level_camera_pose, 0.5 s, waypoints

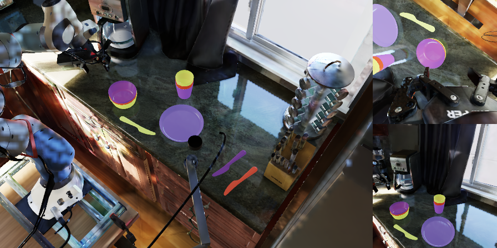R -351 1107 973, 26 97 -3, -96 26 10, 87. Camera 1292, 0 84 55, 100 0 0
R412777493526597497404526510087

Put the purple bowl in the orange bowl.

done
